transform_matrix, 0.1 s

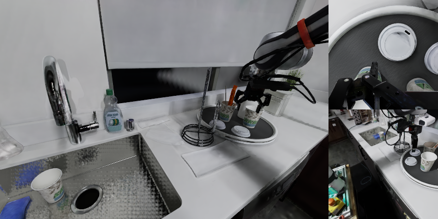R 615 -110 143, 1 0 -100, 58 82 1, 88. Camera 230 516 406, 84 -36 -42, -37 -93 5
matrix: -0.817 0.576 0.013 0.615 0.576 0.817 -0.003 -0.110 -0.012 0.005 -1.000 0.143; gripper: 0.088

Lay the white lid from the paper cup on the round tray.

matrix: -0.817 0.577 -0.001 0.610 0.577 0.817 0.001 -0.109 0.001 0.001 -1.000 0.135
